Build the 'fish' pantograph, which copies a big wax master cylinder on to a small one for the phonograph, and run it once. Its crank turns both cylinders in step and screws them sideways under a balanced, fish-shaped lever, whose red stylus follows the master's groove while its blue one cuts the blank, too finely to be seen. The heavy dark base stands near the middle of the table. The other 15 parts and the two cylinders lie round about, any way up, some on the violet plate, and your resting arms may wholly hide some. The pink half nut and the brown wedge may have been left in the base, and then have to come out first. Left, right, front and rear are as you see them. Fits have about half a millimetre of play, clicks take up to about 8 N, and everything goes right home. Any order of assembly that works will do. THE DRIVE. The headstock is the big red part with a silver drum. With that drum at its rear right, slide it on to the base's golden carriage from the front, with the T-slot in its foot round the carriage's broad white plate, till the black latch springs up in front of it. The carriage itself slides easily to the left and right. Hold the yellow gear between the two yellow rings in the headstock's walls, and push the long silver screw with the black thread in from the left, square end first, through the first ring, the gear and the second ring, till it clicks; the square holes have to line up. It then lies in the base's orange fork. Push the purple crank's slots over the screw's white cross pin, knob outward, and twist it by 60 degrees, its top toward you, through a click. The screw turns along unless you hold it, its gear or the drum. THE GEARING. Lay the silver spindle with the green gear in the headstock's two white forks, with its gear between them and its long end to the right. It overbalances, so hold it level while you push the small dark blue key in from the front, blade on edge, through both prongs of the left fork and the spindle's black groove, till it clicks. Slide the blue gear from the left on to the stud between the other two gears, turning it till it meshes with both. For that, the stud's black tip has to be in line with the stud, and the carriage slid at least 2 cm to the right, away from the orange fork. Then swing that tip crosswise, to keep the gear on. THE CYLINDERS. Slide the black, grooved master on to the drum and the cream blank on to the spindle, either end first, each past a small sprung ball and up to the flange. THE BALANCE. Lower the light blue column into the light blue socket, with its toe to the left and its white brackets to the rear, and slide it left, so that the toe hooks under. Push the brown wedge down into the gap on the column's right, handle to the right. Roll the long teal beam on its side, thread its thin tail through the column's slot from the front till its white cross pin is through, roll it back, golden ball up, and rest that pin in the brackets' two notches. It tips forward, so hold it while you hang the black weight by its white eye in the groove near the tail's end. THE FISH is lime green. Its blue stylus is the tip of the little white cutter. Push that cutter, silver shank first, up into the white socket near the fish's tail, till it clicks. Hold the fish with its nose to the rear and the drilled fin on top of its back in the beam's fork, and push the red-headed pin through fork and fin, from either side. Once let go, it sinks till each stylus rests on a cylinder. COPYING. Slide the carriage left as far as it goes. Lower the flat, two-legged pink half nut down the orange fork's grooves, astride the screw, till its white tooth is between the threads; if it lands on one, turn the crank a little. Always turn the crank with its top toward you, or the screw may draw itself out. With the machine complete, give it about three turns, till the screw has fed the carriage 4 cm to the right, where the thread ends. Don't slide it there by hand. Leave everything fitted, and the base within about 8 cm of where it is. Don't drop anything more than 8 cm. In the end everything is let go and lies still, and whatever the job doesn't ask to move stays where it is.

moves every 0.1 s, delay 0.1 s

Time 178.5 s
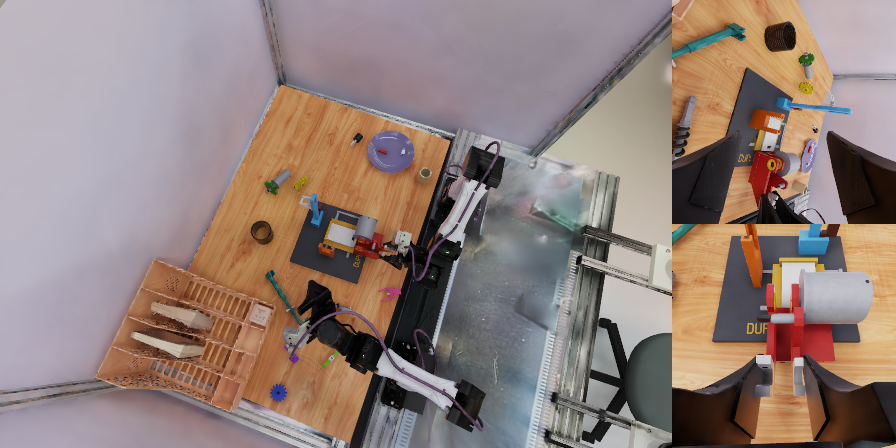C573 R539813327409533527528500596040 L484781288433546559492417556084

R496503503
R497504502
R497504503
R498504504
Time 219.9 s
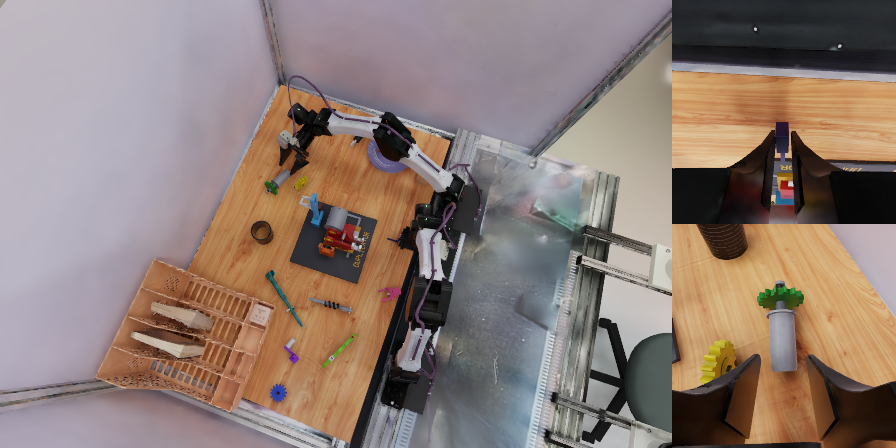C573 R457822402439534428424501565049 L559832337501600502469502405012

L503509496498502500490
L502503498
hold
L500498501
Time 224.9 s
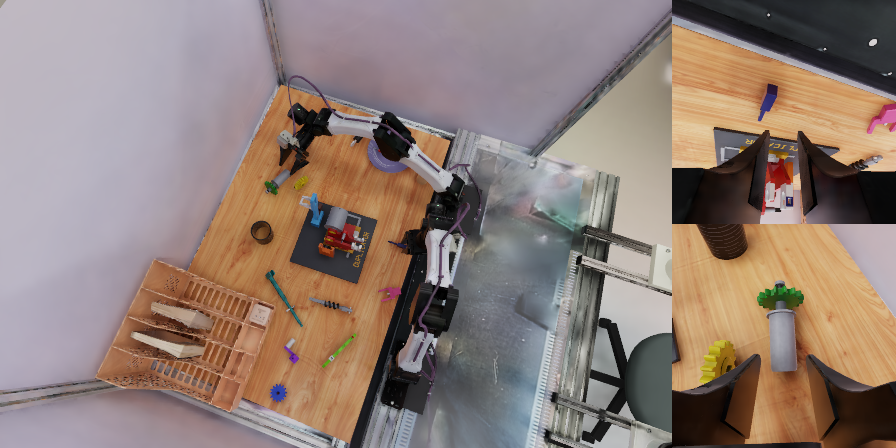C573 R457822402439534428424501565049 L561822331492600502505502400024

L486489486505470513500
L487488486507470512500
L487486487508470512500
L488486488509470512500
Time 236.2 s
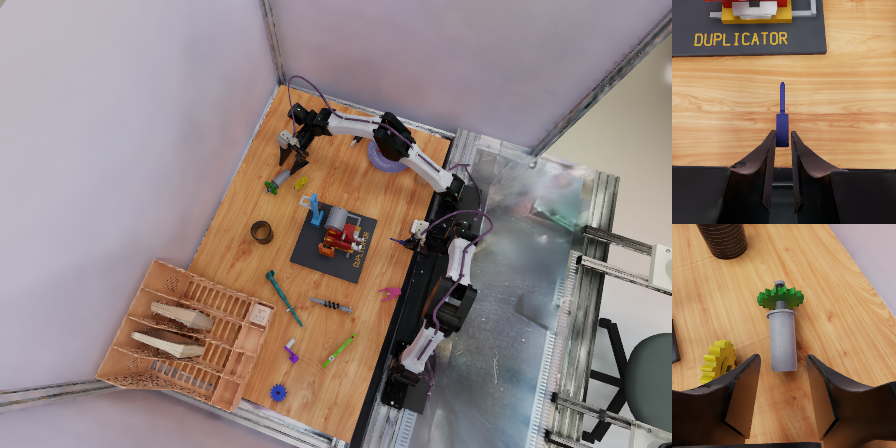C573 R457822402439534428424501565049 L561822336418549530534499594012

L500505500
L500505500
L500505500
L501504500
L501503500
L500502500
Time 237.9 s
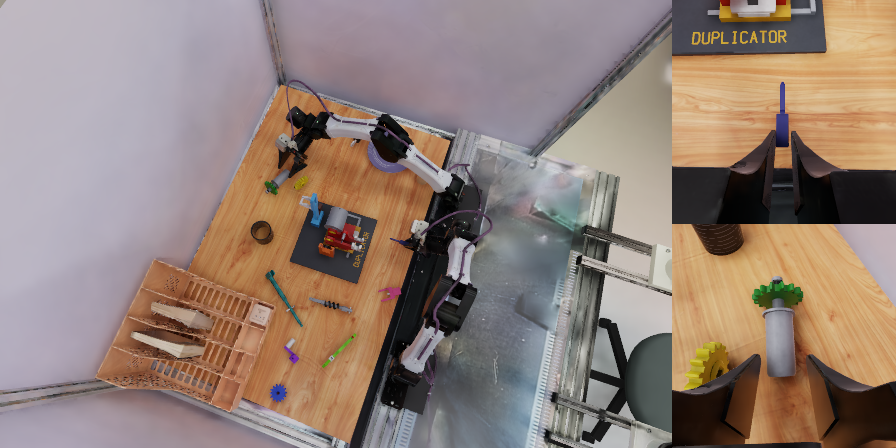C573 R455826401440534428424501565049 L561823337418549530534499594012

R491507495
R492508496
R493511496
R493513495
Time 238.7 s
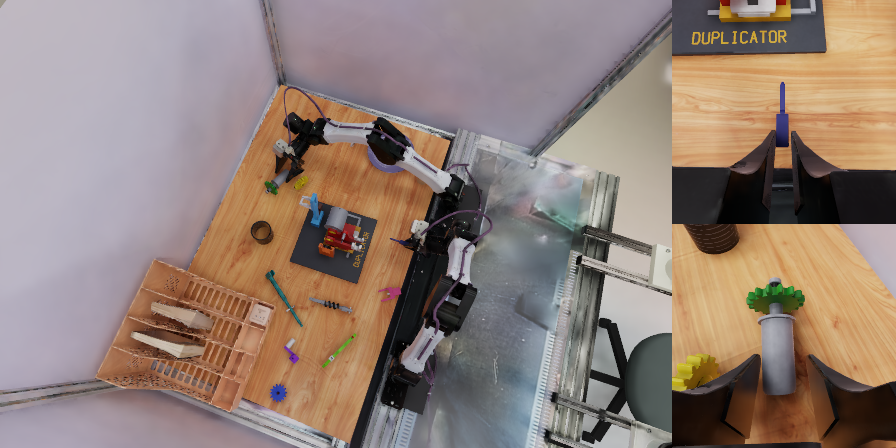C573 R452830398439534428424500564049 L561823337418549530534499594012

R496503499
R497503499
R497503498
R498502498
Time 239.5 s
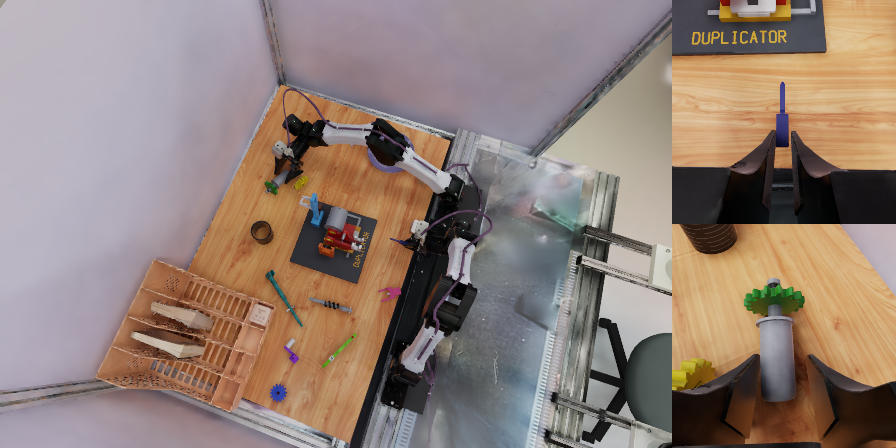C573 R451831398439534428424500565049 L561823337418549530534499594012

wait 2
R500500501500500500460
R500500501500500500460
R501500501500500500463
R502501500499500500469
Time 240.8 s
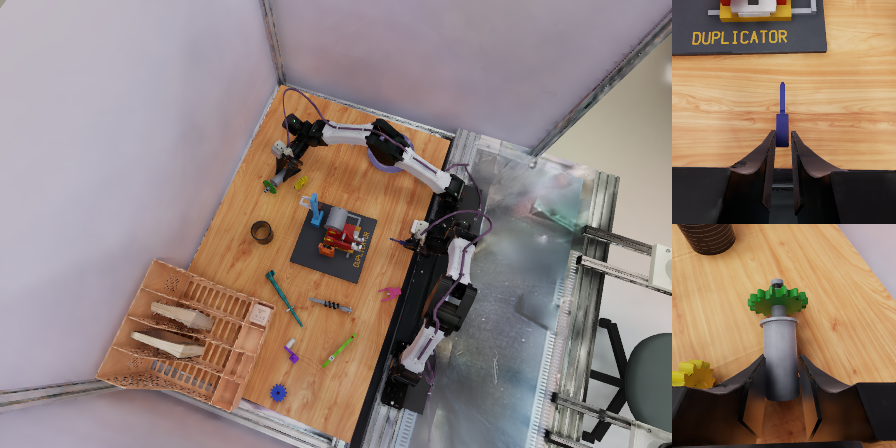C573 R451830398439534428424500565032 L561823337418549530534499594012

R501462499
R500465500501500503490
R499466500501500504490
R498465500502500504490
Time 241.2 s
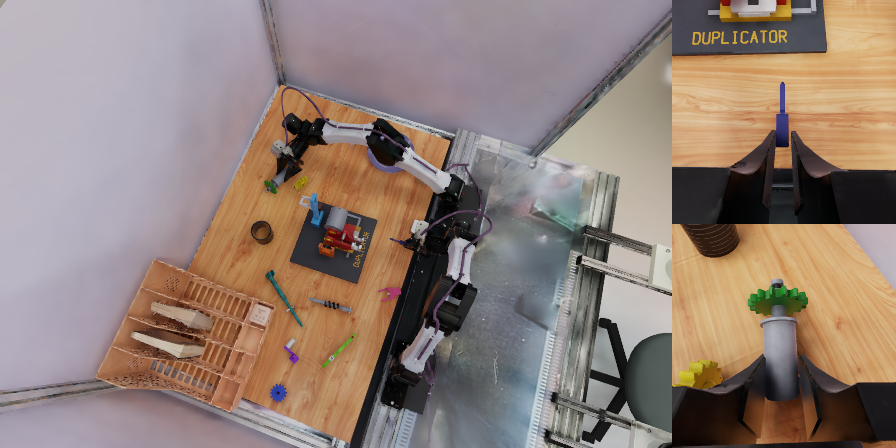C573 R452830397440535428424504565032 L561823337418549530534499594012

R498465500502500505490
R497467501502500505490
R497473502502500505490
R498485501
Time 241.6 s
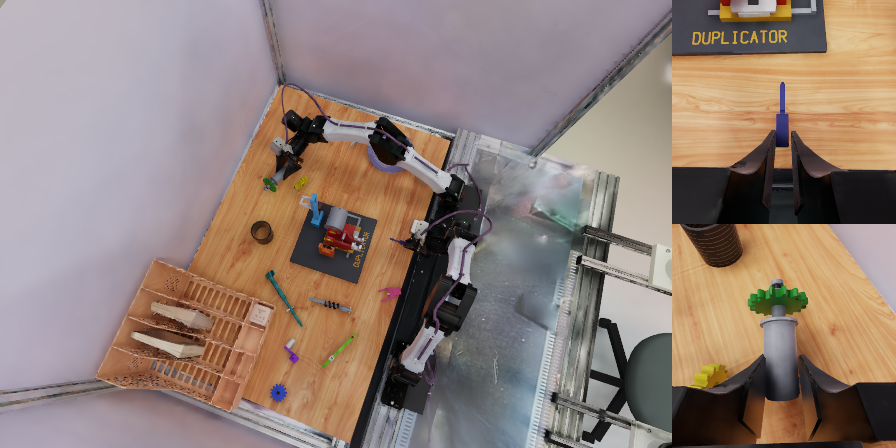C573 R452823397439534429424501565032 L561823337418549530534499594012

hold
R501510499
R501512499
R501511499
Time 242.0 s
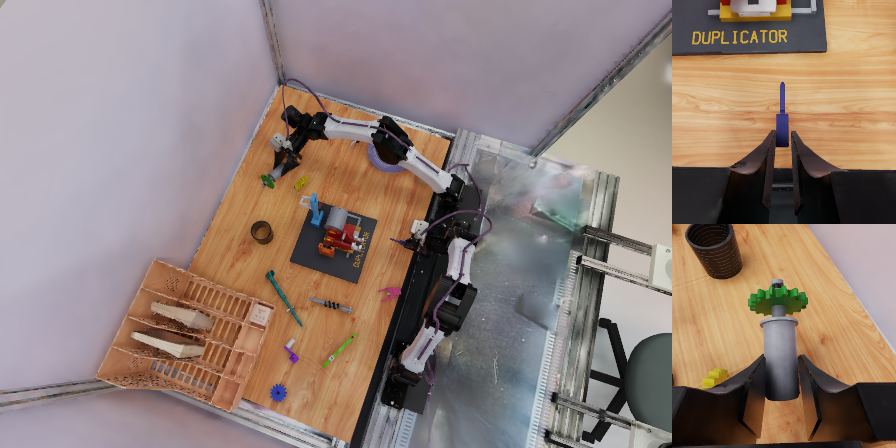C573 R451818398438533429424498565032 L561823337418549530534499594012

R501511500
R501511500
R501511500
R501510499
R501510499
R501510499
R501509500
R501506500
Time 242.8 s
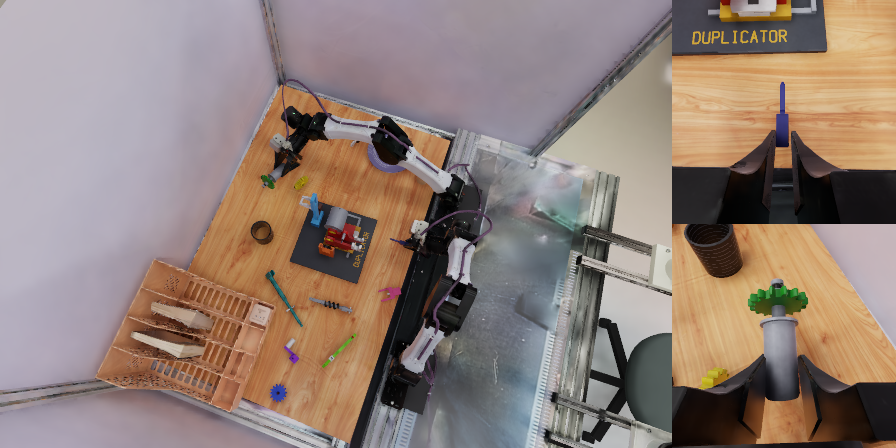C573 R451819398438533429424499565032 L561823337418549530534499594012

R500503500
hold
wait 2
R513480499501498499490 L485486489
R526460499502497497490 L469471479500499501490
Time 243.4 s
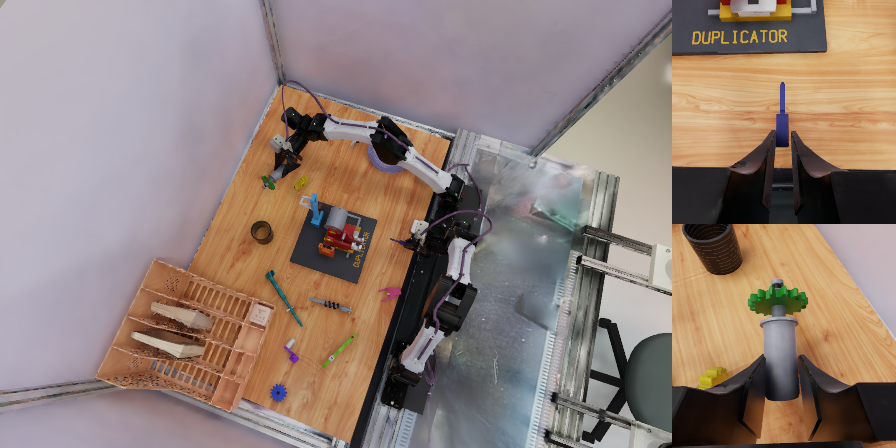C573 R451821398439534429424500565032 L560824336418549530534499594012

R534449497502496496490 L463465475
R536434496503496499490 L467462482503498500490
R535424498504496502490 L474471487503499500490
R528435501503497504490 L484486491
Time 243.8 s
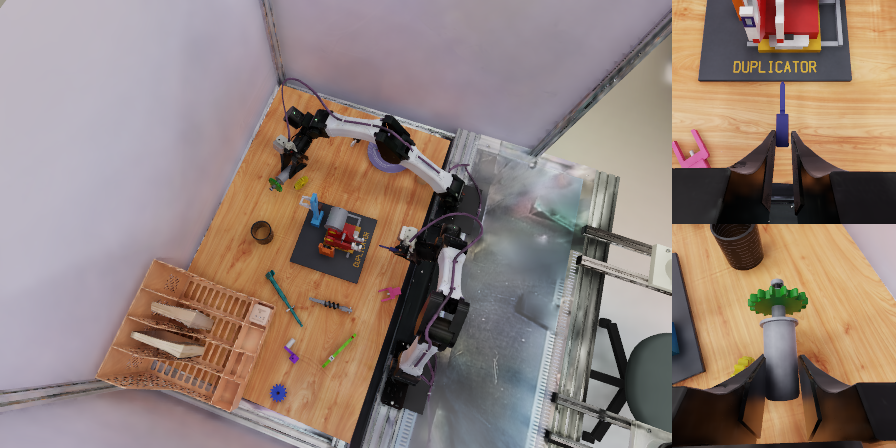C573 R459816395444538427422506562032 L550814328417549527531499595012

R530443500502498502490 L486491490
R532448499502497501490 L487490491
R536445496501497501490 L484488489501500502490
R531449497501497502490 L488488493
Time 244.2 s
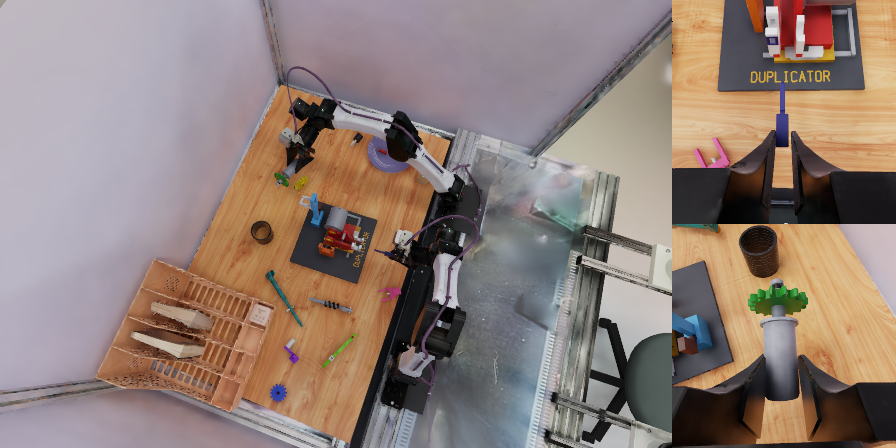C573 R466805395446540426421506561032 L545811323417549527532502595012

R532444496502497503490 L493491499
R535444494501497503490 L497496503
R539443492501497502490 L498498504
R533447494501497504490 L498498503
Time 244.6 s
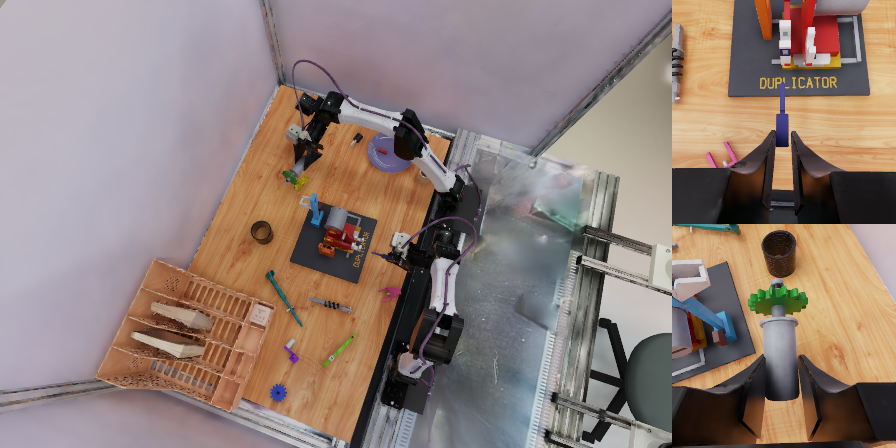C573 R473796393449542425420508559032 L543809321417549527532502595012

R536448492501497504490 L497498503
R539451490500497503490 L497498503
R543451487499497501490 L497498502
R538458488 L498498501
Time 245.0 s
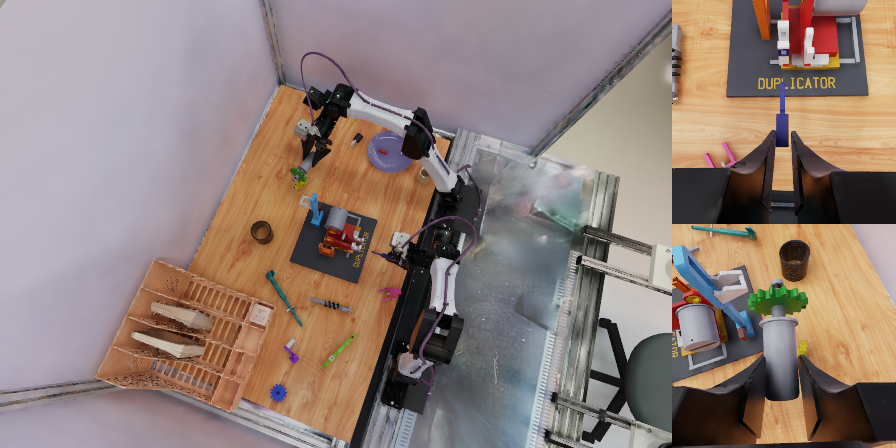C573 R481786391450543425418506557032 L543809322417549527532501595012

R540462485 L498498501
R543467482498499499490 L499498500
R548467478497499498490
R538468483
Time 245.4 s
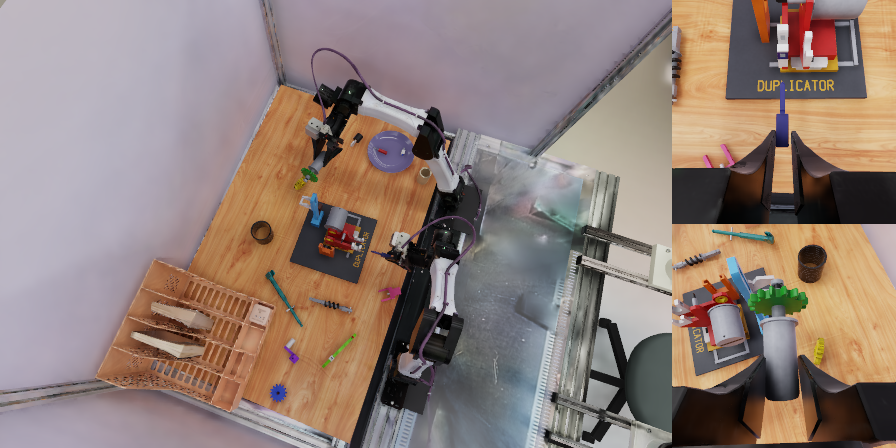C573 R491779388452544424418508556032 L543809322417548528532501595012

R538471480499500500490
R540477477498501498490
R545482472498501496490
R535482478
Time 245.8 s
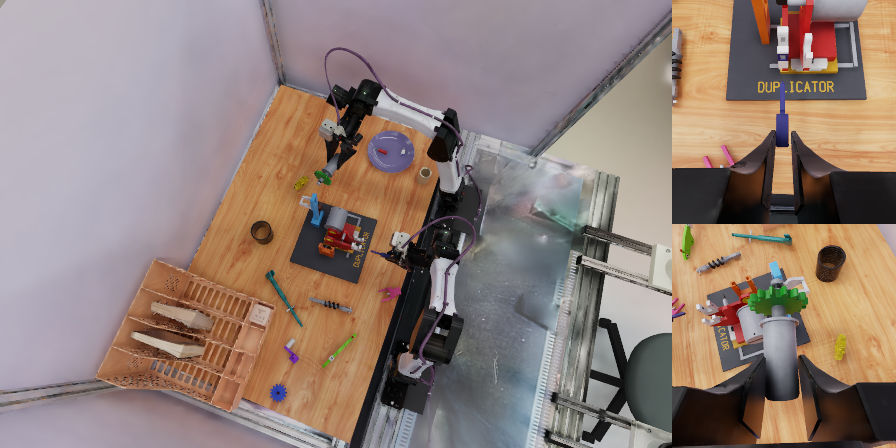C573 R502774383453544424419512557032 L543809322416547528532501595012

R532488477499501499490
R532497475499500497490
R537507471498500494490
R527502477499499497490
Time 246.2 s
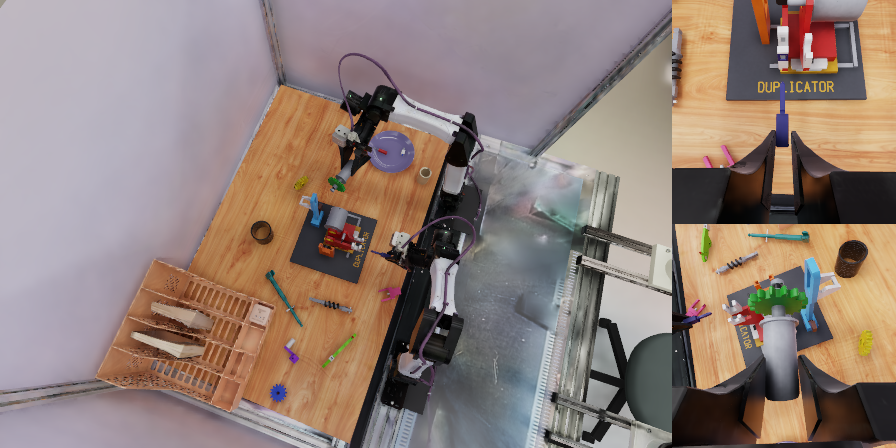C573 R512773376454545423420516557032 L543809322416547528532501595012

R520507476499497496490
R513514474498495495490
R513526469496492491490
R511520475497494493490
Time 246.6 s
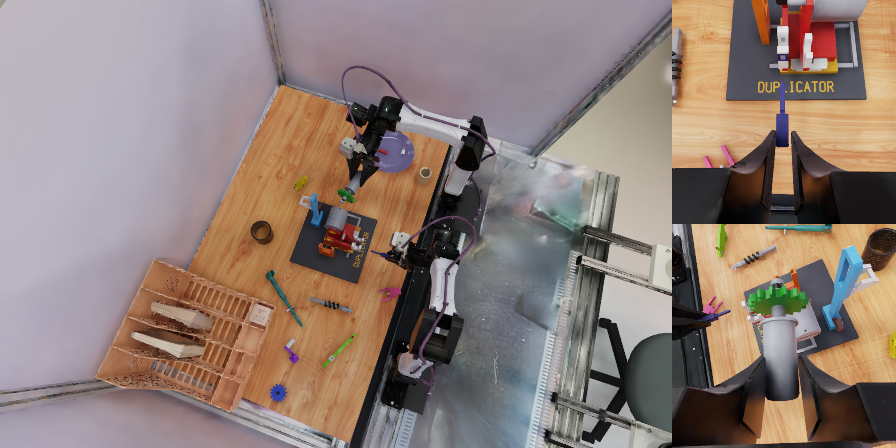C573 R518778368460546421419523554032 L543809322416547528532501595012

R508519477497493493490
R505523477496492492490
R506532471495490489490
R505527476496492490490
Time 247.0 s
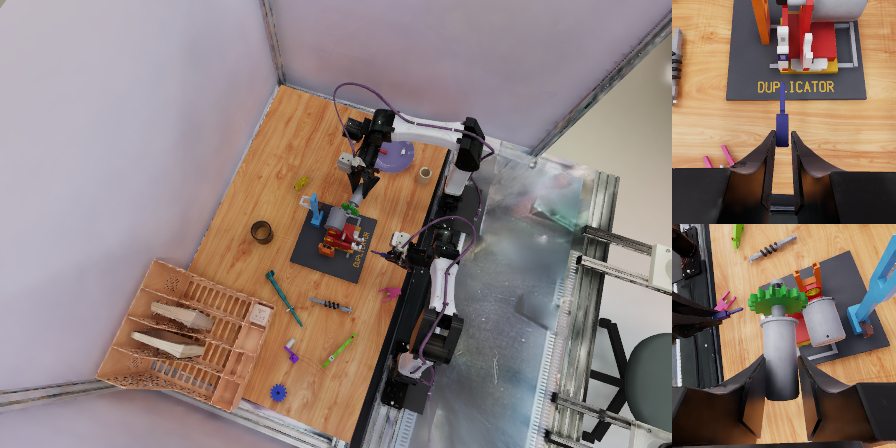C573 R520785361470547417417530547032 L543809322416547528532501595012

R507524478496492491490
R508517481496493493490
R509517480496493493490
R510518480496493493490
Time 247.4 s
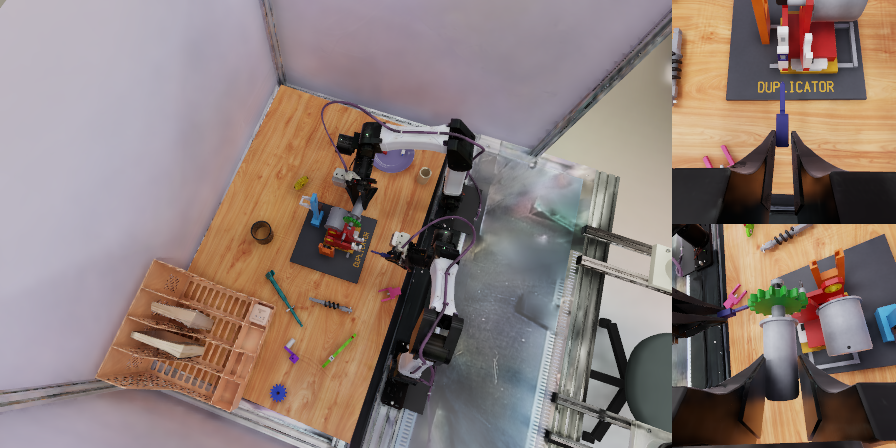C573 R521793355481547414417540540032 L543809322416547528532501595012

R508511485496495495490
R507507488497496497490
R507505489497496497490
R508505488496496497490
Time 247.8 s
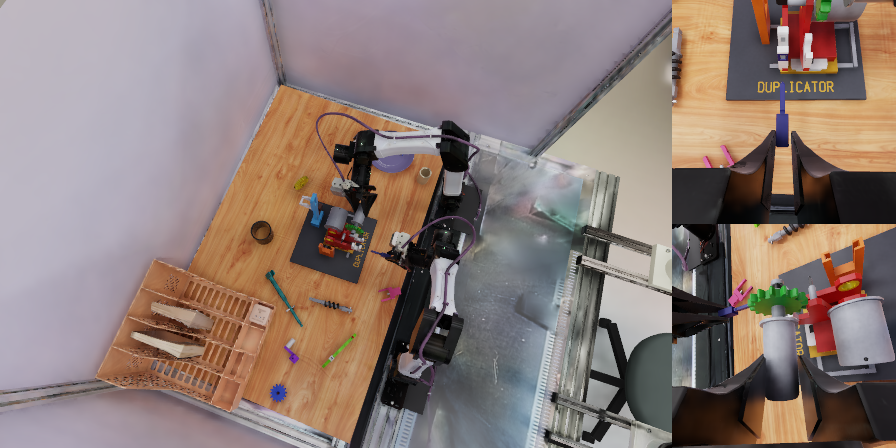C573 R522798352487547413418544536032 L543809322416547528532501595012

R508506488496496496490
R509506489496496496490
R508505489496496496490
R508504489496496497490
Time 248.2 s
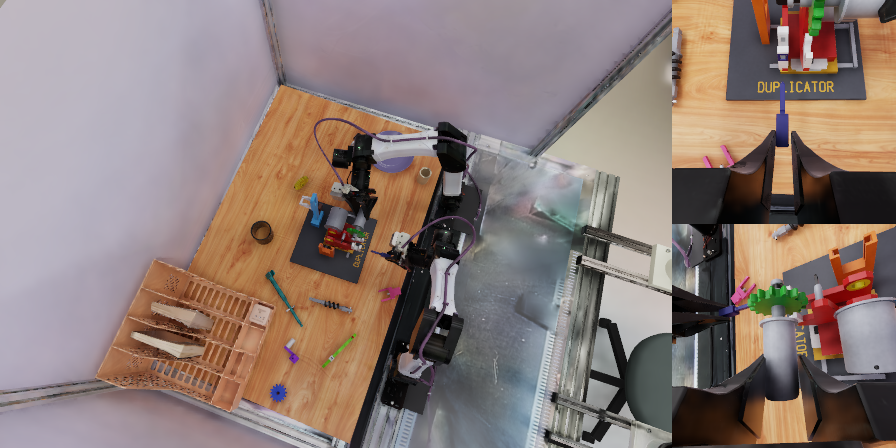C573 R523800350490547412418546534032 L543809322416547528532501595012

R508502490496497497490
R507500492496498498490
R506498494496498498490
R505497494496499499490
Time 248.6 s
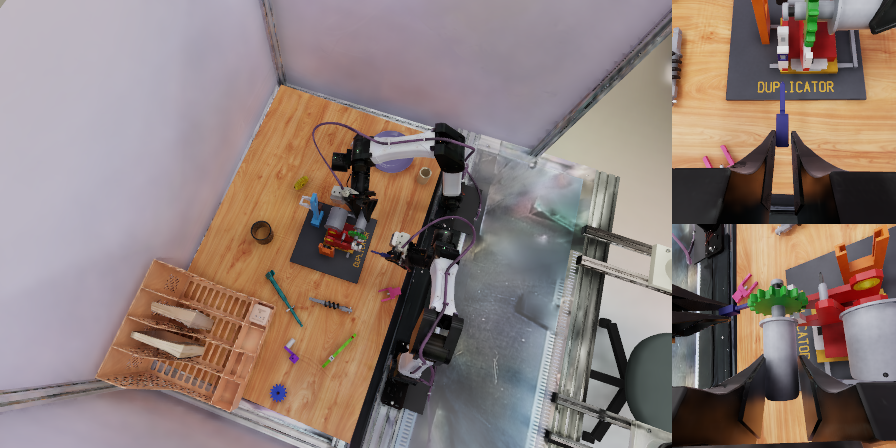C573 R524802349493547412418548532032 L543809322416547528532501595012

R505496494496499498490
R505496494496499498490
R505495494496499499490
R505495495497499499490
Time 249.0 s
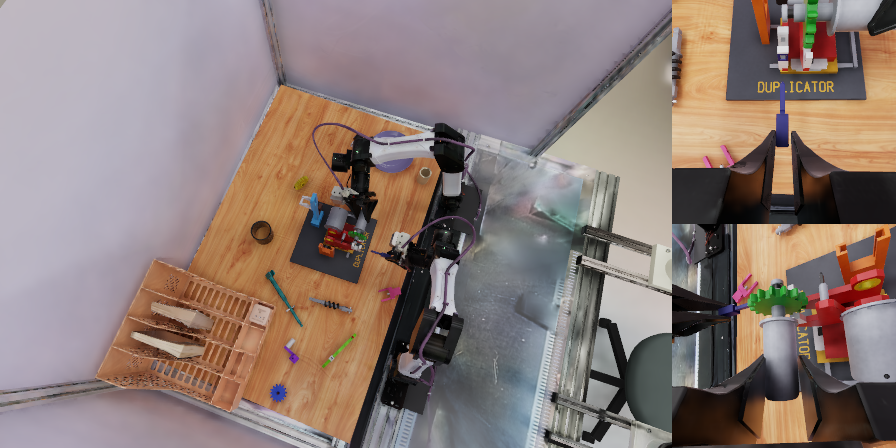C573 R524802348493546412418548532032 L543809322416547528532501595012

R504497497
R503497498
R502498499
hold
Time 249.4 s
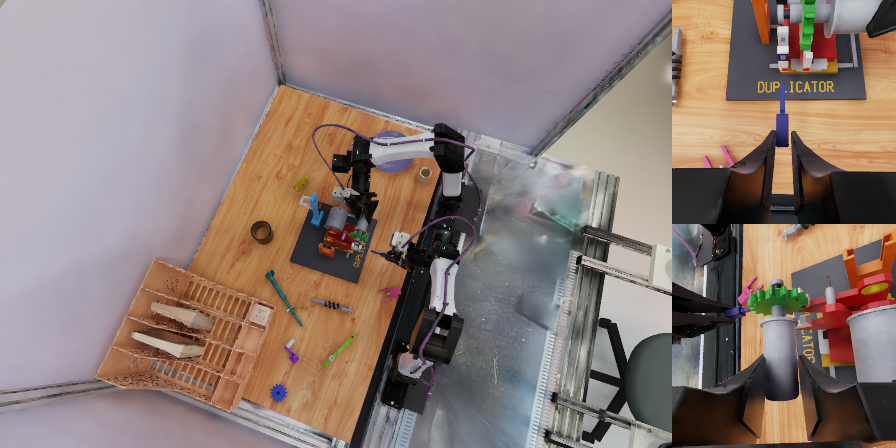C573 R525801347494544411418549530032 L543809322416547528532501595012

hold
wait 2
R500504500498500495490
R500508499497500491490
R499508499497500491490
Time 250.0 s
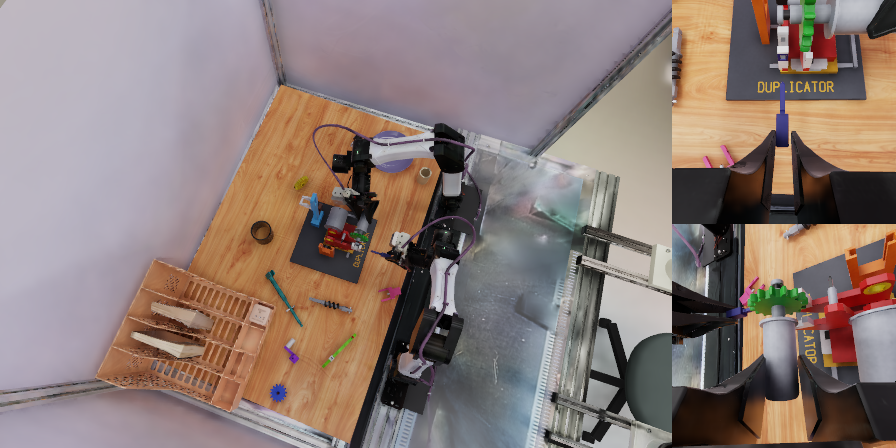C573 R526801347495544410419551529032 L543809322416547528532501595012

R496508499497500491490
R494504499497500493490
R493502499496500493490
R494503500497500495490
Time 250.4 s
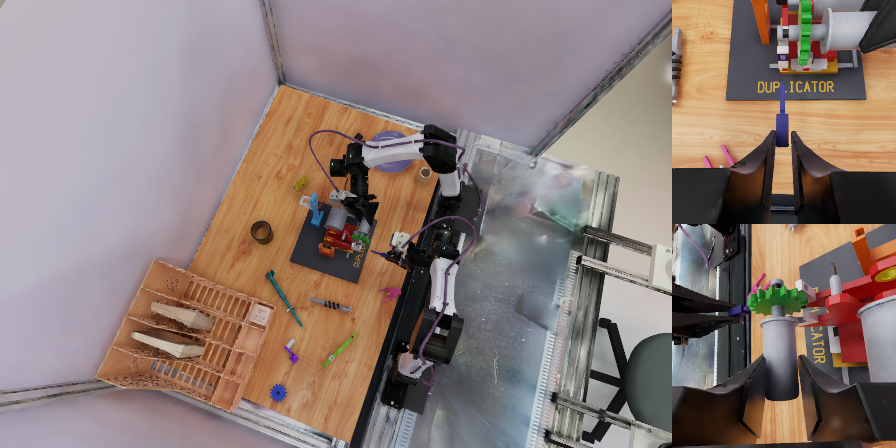C573 R527805346500541409426561528032 L543809322416547528532501595012

R495503500498500498490
R495502501
R495501501
R495501501
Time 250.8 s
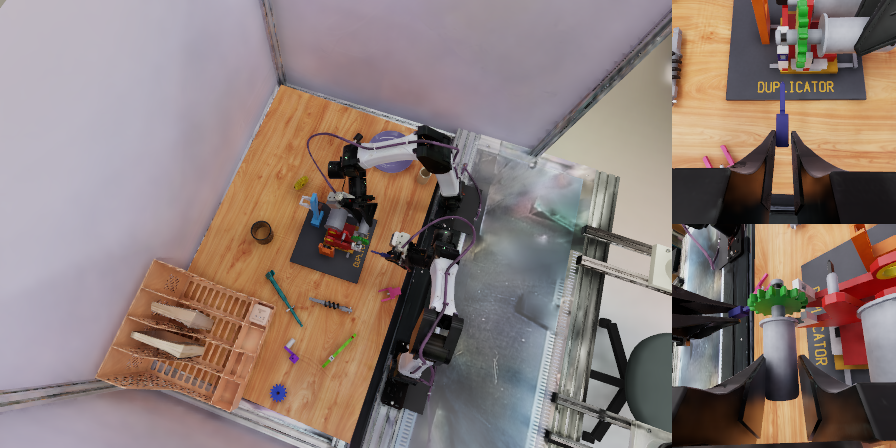C573 R526806346502539408428564526032 L543809322416547528532501595012

R495501502
R495502502
R495502502
R495502502
R495501502
R495500501
R496499501
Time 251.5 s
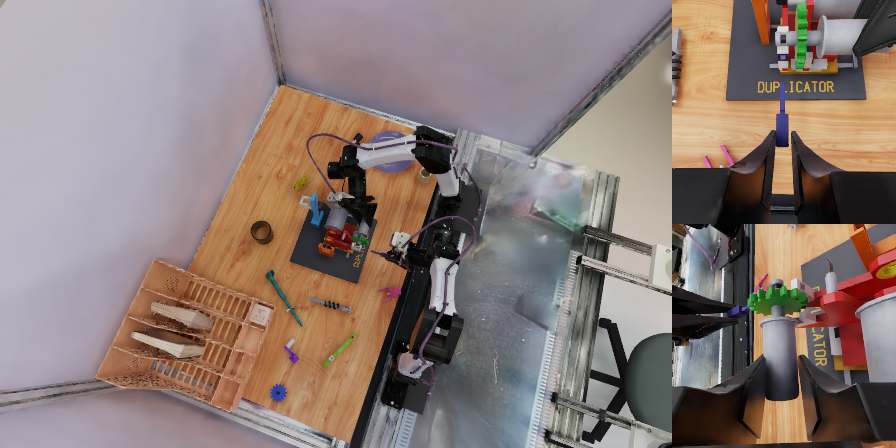C573 R526807346502539408428565526032 L543809322416547528532501595012

R496498501
R497499501
R498499500
hold
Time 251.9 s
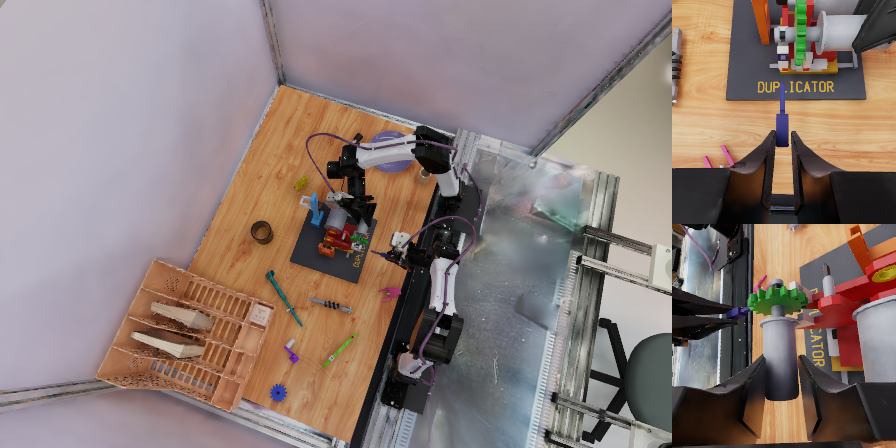C573 R525807346502539408427564526032 L543809322416547528532501595012

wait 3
R500502501
R500503501
R500504501
R500506501
R500507501
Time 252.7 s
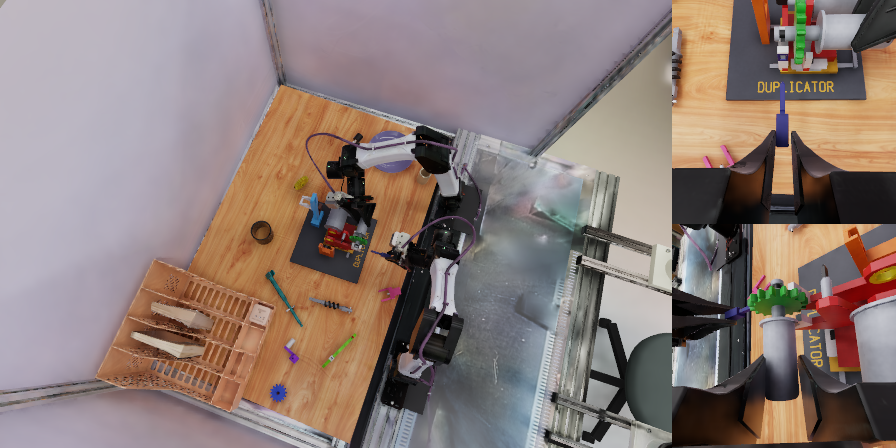C573 R525807346501539408427563526032 L543809322416547528532501595012

R501507500
R501508501
R502508500
R503509500
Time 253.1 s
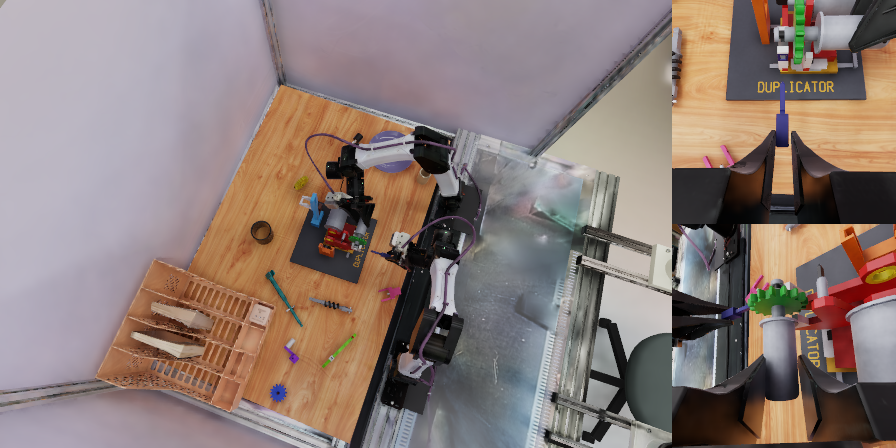C573 R524808346501539408427563526032 L543809322416547528532501595012

R503511500
R503512500
R502514501
R502513501
R502513501
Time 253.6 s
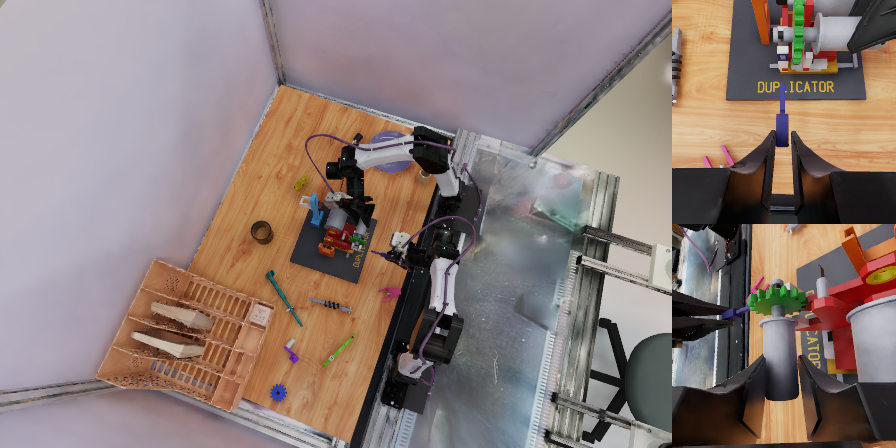C573 R524808346501538407427564525032 L543809322416547528532501595012

R503512502
R503512502
R503512502
R503512502
R502511502
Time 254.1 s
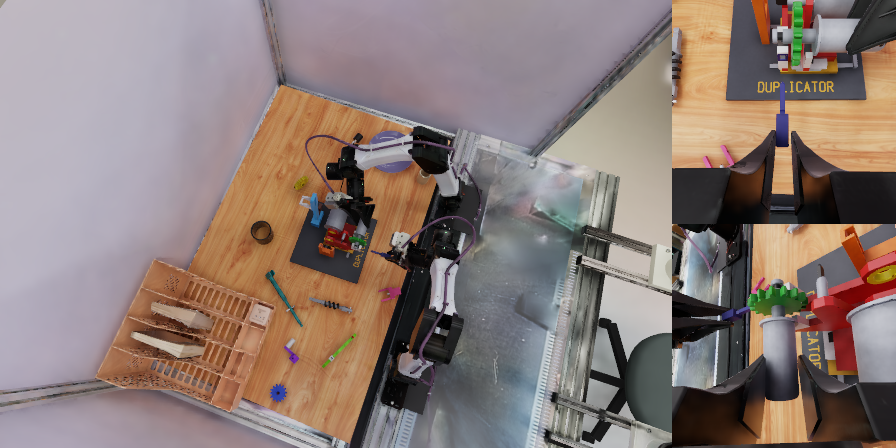C573 R525809345501537407427564525032 L543809322416547528532501595012

R501509503
R501505503
R501502502
hold
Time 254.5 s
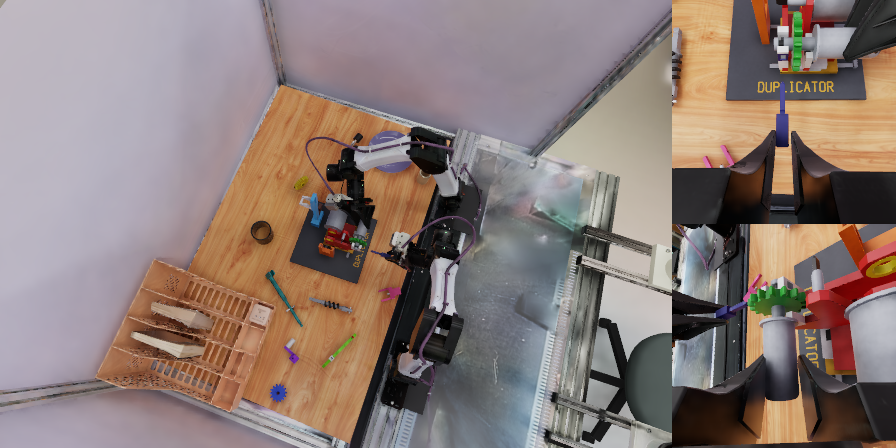C573 R525811346501538407427564525032 L543809322416547528532501595012

hold
hold
R501498501
R500498500
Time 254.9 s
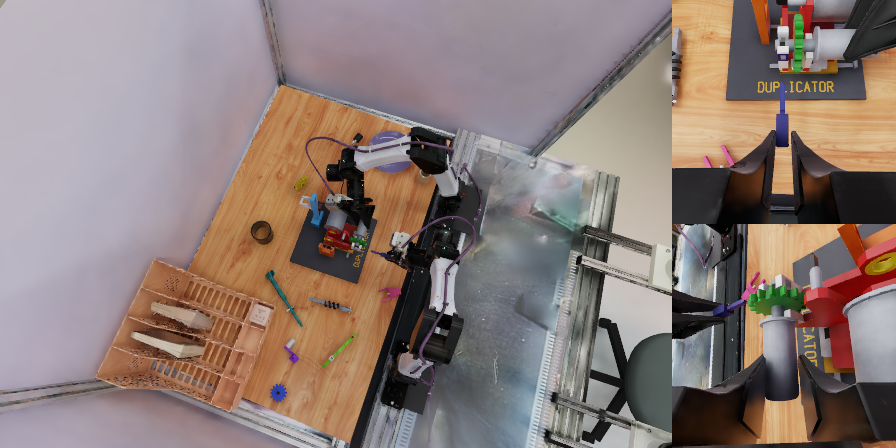C573 R525812346502539408427564525032 L543809322416547528532501595012

R500498500
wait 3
R500501501
R500504502
R500507502
R500506502
R500506502
R500505502
R500505501
R500504501
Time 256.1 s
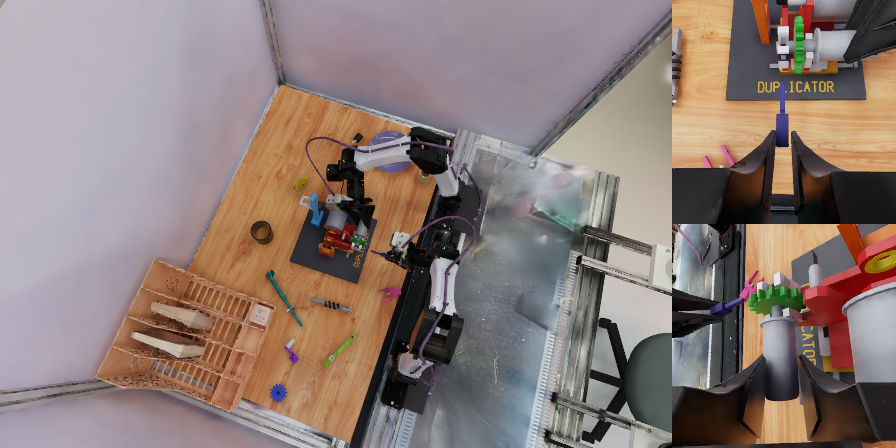C573 R525812346502540408427563526032 L543809322416547528532501595012

R500504501
R500503501
hold
hold
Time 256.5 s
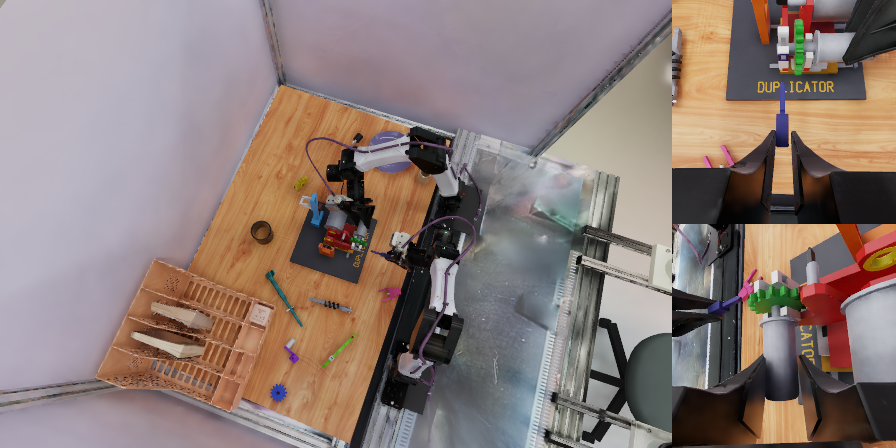C573 R525813346502539408427563525032 L543809322416547528532501595012

hold
hold
hold
hold
hold
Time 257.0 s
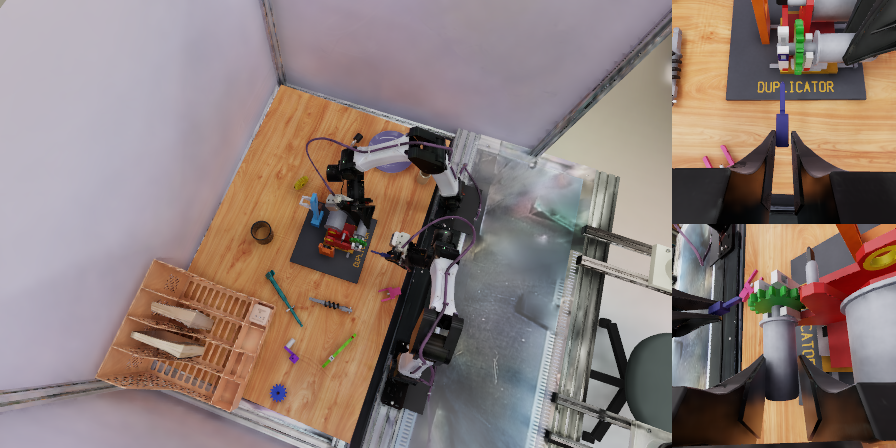C573 R525813346502539408427564525032 L543809322416547528532501595012

hold
L495501502
L491501504
L491501504
L490501503
L491502502
L491502502
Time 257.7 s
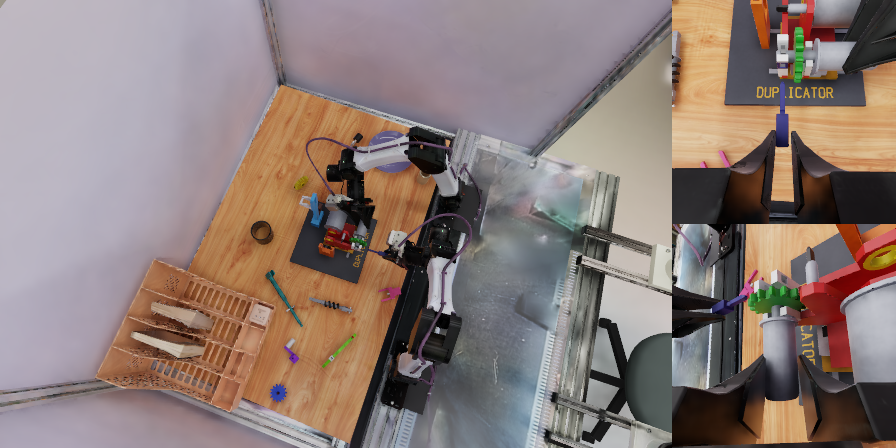C573 R525813346502539408427564525032 L540809324416547527531500595012

L491503500
L493503499
L494503498
L494502498
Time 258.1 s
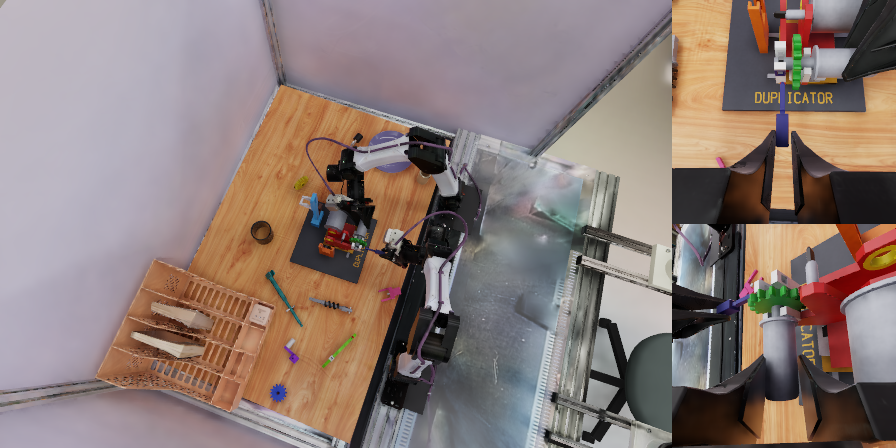C573 R525813346502539408427564525032 L538809325416548527531500595012

L494502498
L495501497
L497500497
L498500496
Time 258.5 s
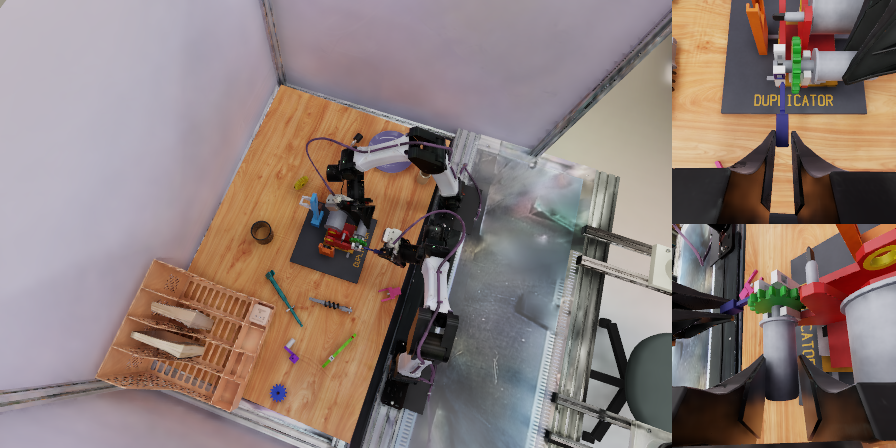C573 R525813346502539408427564525032 L537810325416548527531501595012

L498500496
L498500496
L498500497
hold
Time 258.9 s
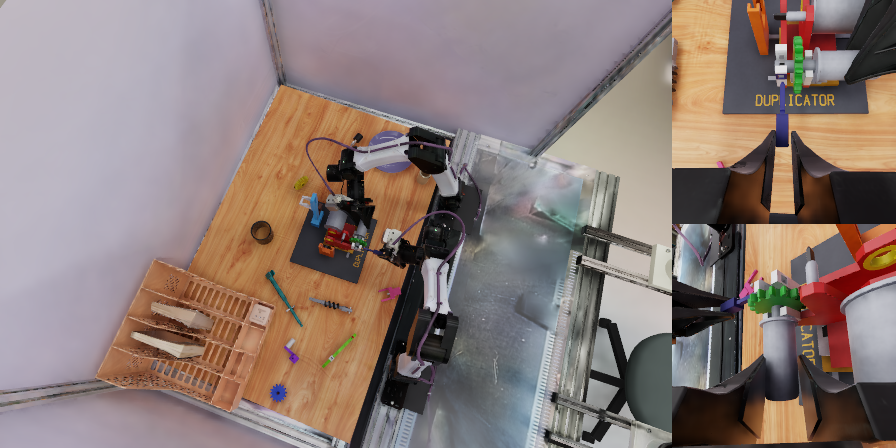C573 R525813346502539408427564525032 L537810325416548527532501595012

hold
hold
hold
hold
